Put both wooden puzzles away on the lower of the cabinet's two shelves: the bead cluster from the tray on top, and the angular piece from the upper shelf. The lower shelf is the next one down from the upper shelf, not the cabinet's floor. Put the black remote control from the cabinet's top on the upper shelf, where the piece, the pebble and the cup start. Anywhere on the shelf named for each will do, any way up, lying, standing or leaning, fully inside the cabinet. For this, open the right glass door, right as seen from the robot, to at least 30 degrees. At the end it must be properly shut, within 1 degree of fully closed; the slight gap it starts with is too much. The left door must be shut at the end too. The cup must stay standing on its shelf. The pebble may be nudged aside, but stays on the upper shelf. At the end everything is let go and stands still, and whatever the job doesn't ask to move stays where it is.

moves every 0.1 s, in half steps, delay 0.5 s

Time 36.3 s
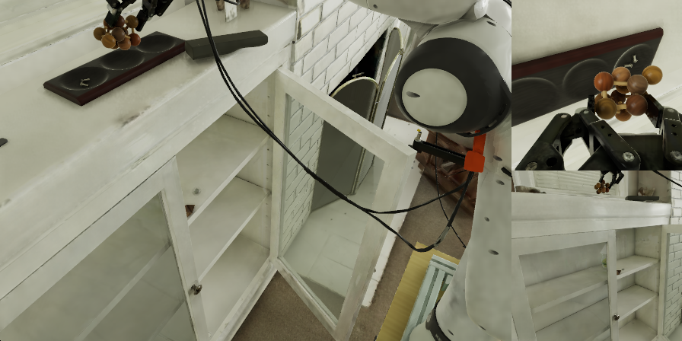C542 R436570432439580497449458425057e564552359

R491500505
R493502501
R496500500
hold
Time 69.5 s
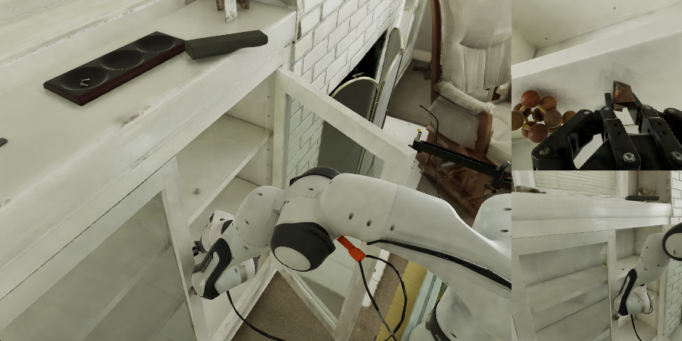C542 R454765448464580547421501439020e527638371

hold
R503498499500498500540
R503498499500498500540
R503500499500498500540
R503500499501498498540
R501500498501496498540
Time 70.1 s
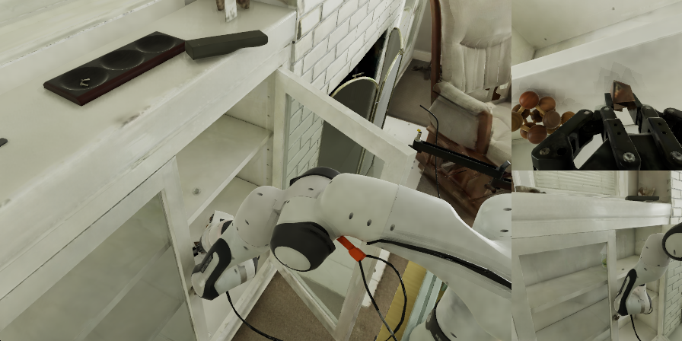C542 R453765447463580547421500439020e527638371

R501500498501498498534
R501498498501498498525
R503498499501500498517
R500498500500500500509
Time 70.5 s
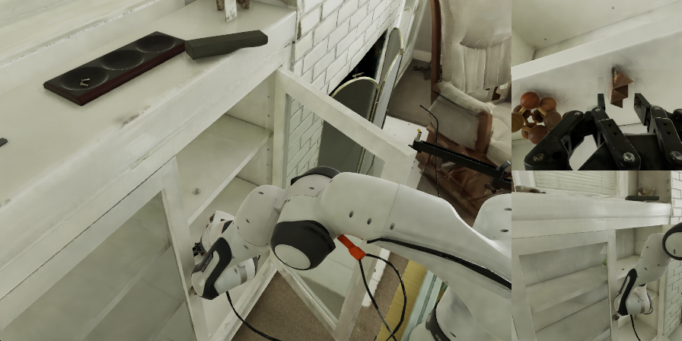C542 R454765447463580547421499439041e528638371

hold
hold
hold
hold
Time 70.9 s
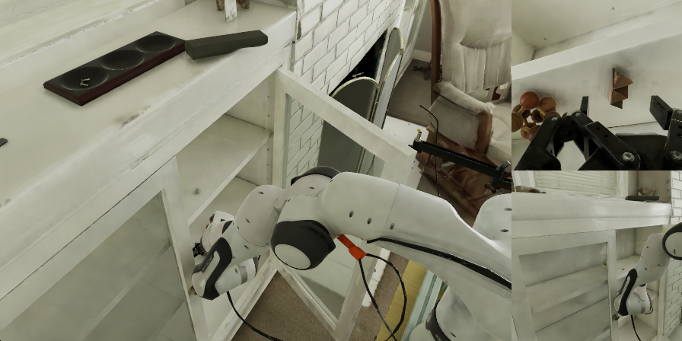C542 R454766447463580547421500438075e528638371

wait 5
R516482483499502497500
R532464468498504495500
R551454455493510490500
R562448445489516486500
R576436440487524481500
R585424440487528476500
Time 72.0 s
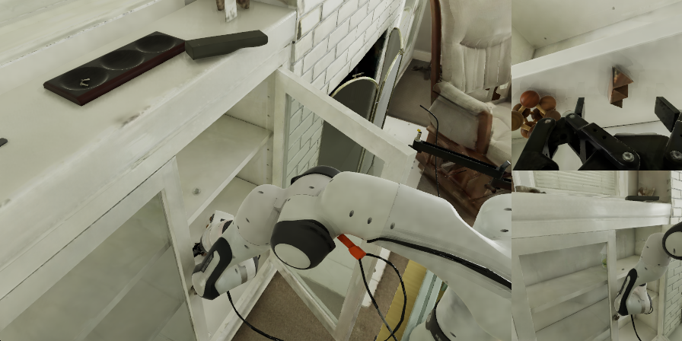C542 R454765447463580547421500438080e527636371

R586398442488530477500
R583374443492530479500
R576356449496528485500
R570348453499526488500
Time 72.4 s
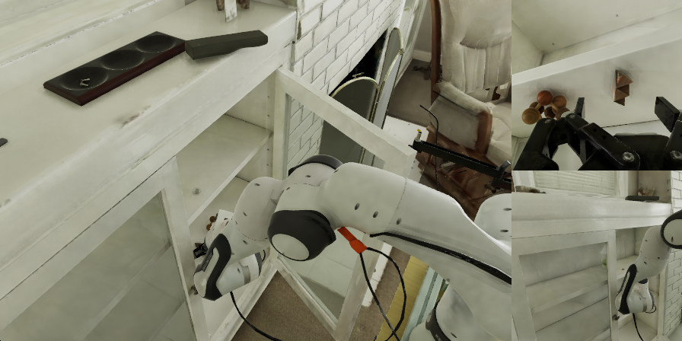C542 R460760443468582547419502441080e525627369

R564346456501524492500
R558348458502522495500
R551348460503520497500
R542348460503518497500
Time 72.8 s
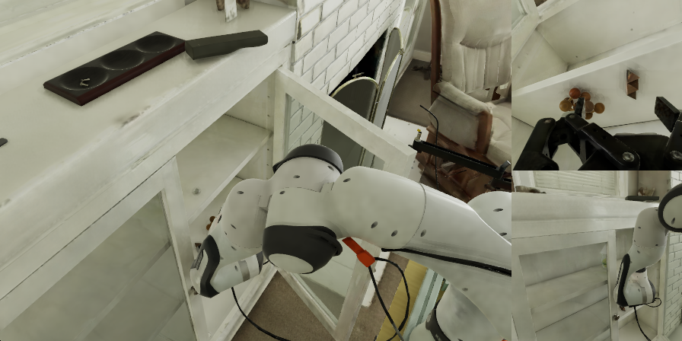C542 R470747438483586548413511451080e520611353

R535348461503516499500
R528346462504514500500
R521346463504514502500
R518346464504514502500
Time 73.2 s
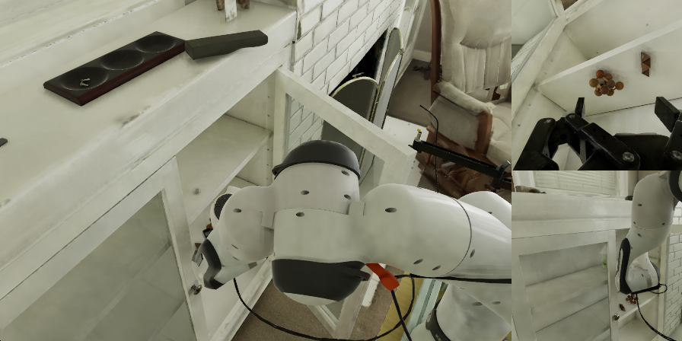C542 R479724434493585553410517461080e522596332

R512344464503512503500
R508342464503512503500
R503342464502512505500
R499340464502512505500
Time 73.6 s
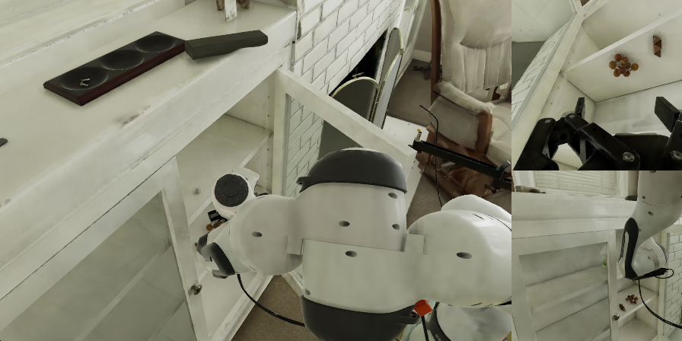C542 R487701431499582557407521469080e529585314

R492338464501512507500
R489334466501514507500
R484328468503514508500
R481324469503516508500
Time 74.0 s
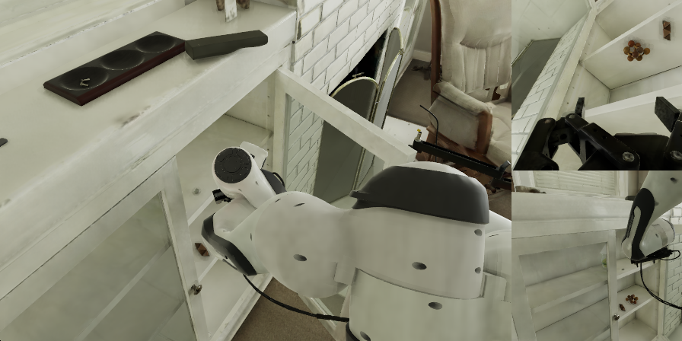C542 R493678428504581559405522476080e539578300

R470364475506510507500
R463358475507512508500
R461348474508514506500
R459322475507520508500
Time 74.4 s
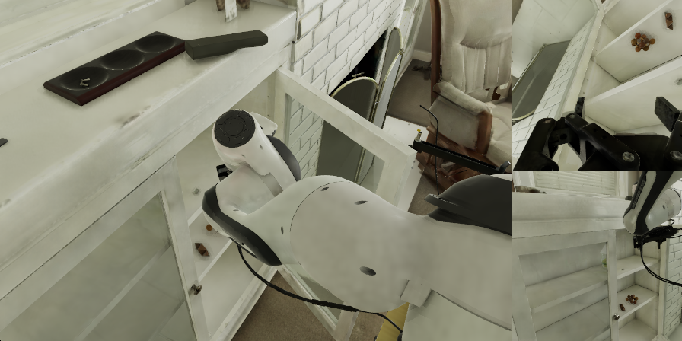C542 R498657425508582557404521484080e550573291

R452352476508514506500
R448346474509516509500
R445340475512520508500
R448366479510516507500
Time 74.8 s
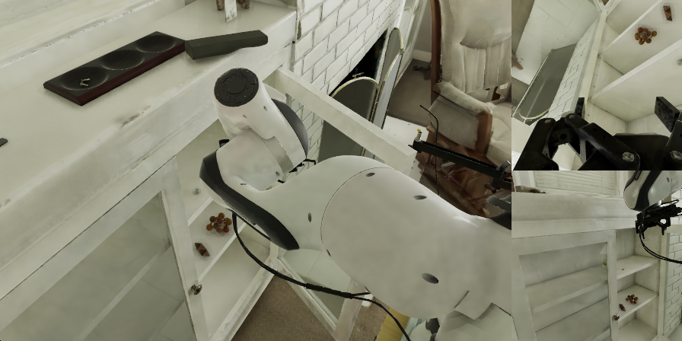C542 R501640423511583555402518492080e556571287

R444350483513518506500
R439338490516526507500
R441362491515520505500
R433350492517524506500
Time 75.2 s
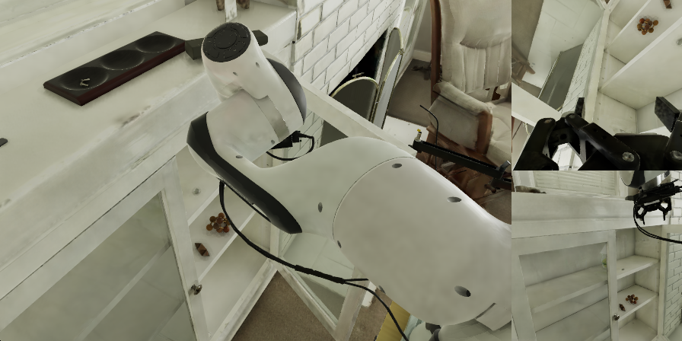C542 R502623421514583554401516502080e557572285

R429352501521530507500
R423342509525536507500
R428374503522526505500
R427392511522526505500
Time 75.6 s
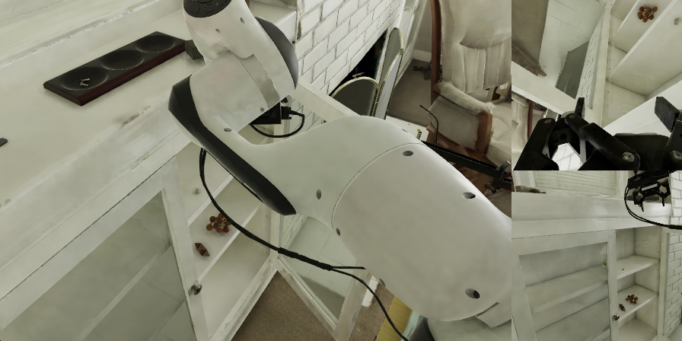C542 R500608421518582554402513514080e555572287

R425406516522530505500
R421412530526534505500
R417416542528538506500
R419430553530540507500
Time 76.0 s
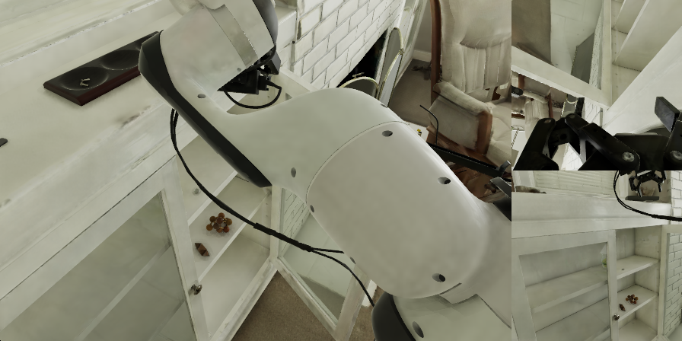C542 R497591424524579556405507531080e549572294

R421442558530540507500
R424458556528536506500
R427468546524530504500
R428478533521524503500
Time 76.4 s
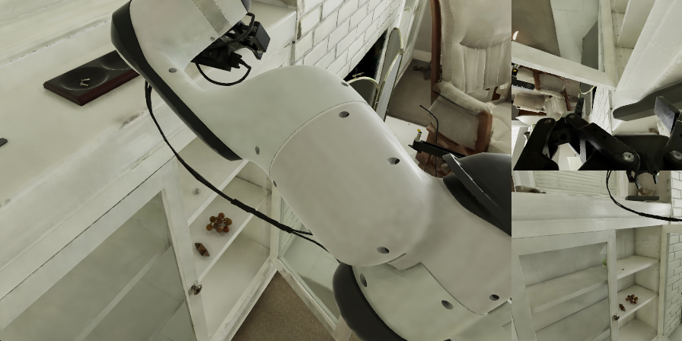C542 R493581431531576557412500547080e542573304

R430482510515514500500
R429488501513508500500
R432492495511506500500
R433496492511504500500
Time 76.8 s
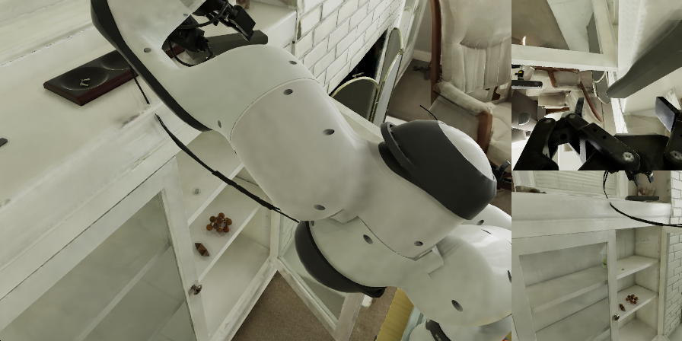C542 R490576444540571557425490565080e534575320

R437498493509504500500
R437502493509502500500
R437504493509502500500
R437506493507502499500
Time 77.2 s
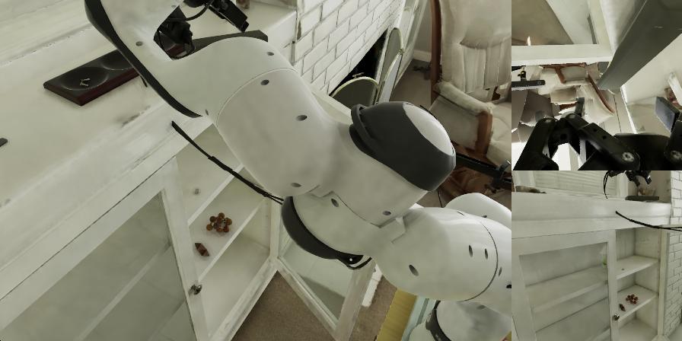C542 R489574451546569557433484573080e531577331

R438508492506500501500
R438508487
R440508482
R441510475503494499500
